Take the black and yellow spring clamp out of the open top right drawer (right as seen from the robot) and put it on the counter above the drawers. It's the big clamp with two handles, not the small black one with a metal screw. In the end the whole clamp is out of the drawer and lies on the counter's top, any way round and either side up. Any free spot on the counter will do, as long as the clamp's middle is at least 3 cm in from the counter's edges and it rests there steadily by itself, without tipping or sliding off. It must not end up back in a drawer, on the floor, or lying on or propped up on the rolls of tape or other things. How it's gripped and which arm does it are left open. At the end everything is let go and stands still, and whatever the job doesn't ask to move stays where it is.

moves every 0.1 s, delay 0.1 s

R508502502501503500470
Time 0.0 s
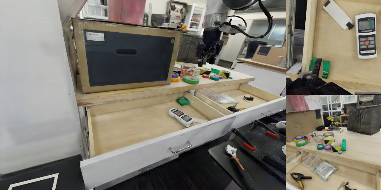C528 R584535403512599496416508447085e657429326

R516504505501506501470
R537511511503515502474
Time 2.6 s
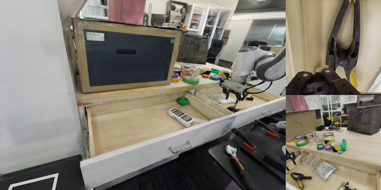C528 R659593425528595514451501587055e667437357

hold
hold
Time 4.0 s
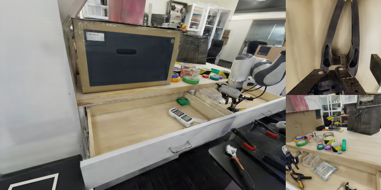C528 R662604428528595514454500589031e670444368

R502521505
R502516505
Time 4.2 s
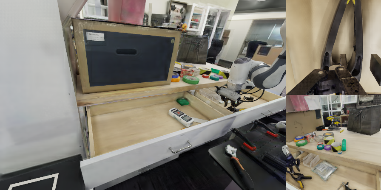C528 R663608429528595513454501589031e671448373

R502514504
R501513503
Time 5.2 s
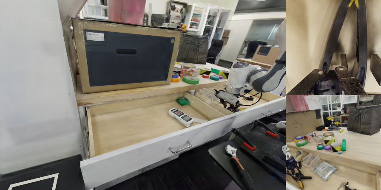C528 R664614429528595514454501589031e671452377

hold
hold
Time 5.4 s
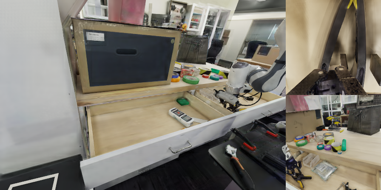C528 R664614430528595514454501589031e671452377

hold
hold
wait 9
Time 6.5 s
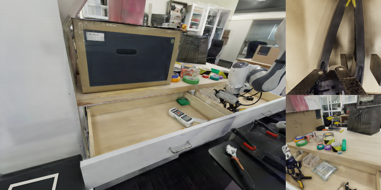C528 R664613430528595514454500589031e670452377

R500500498500501500469
R500500498500501500469
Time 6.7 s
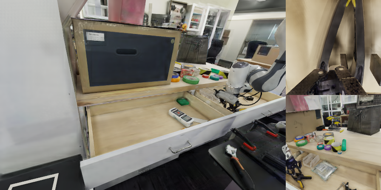C528 R664613430528595514454500589029e670452377

R500500498500501500473
R500500498500500500482
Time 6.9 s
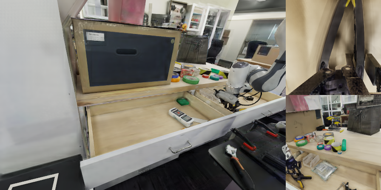C528 R664613430528595514454500589016e670452377

R500500498500500500487
R500500498500500500487
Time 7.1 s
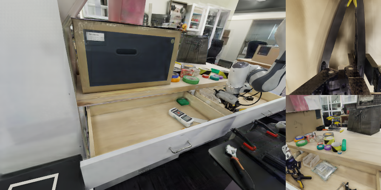C528 R664613430528595514454500589013e670452377

R500500498500500500488
hold
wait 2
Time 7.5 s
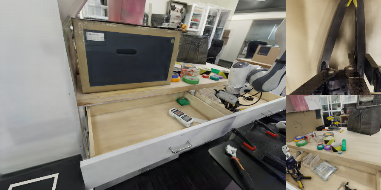C528 R664613429528595514454500589013e670452377

hold
R501491501
R501482501
R503461504
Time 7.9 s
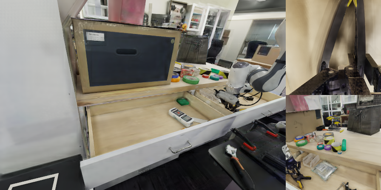C528 R664613429528595514454500589013e670451376

R505441506
R509425513
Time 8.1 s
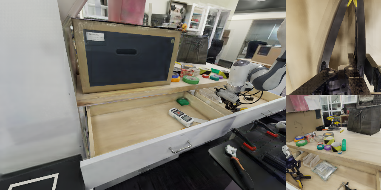C528 R664609430527595514455500589013e670448373

R515416518
R525417525499496498490
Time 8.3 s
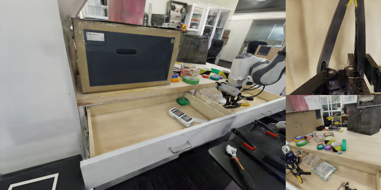C528 R663599433526595514455499589013e669443366

R532422530499493497490
R536433538498490497490
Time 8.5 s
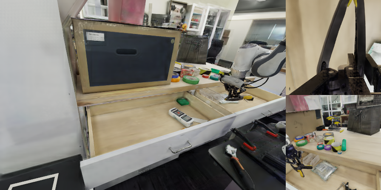C528 R666587438526595516454497589013e668438357

R539443545497488498490
R541454554497486498490
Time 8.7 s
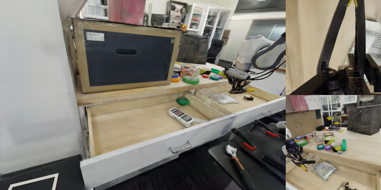C528 R672576444526595518450497587013e668435351

R541462562496485499490
R542470567496484499490
